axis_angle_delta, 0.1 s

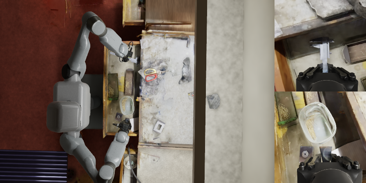R 339 -127 -39, 7 30 -95, 98 -21 0, 25. L 346 364 -60, 21 -7 -97, -28 -96 0, 14. Camera 373 82 2004, 2 1 -100, 100 2 2

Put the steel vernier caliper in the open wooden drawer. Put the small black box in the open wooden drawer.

right position: -0.5 0.9 -3.8; rotation: 0.38 0.92 0.12 0.6; gripper: 0.0
left position: 1.2 0.1 -3.3; rotation: -0.25 -0.97 0.05 8.6; gripper: 0.0
